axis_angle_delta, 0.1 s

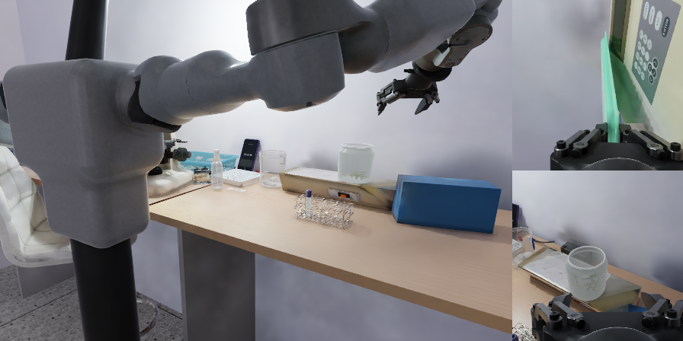R 419 -585 297, 74 36 -57, 45 -89 2, 89. L 432 662 166, 88 47 -6, -5 -3 -100, 14. Camera -453 -680 336, 85 48 -22, 49 -87 0

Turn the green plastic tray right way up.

left position: 0.8 0.0 5.3; rotation: 0.10 -0.99 0.00 5.7; gripper: 0.0
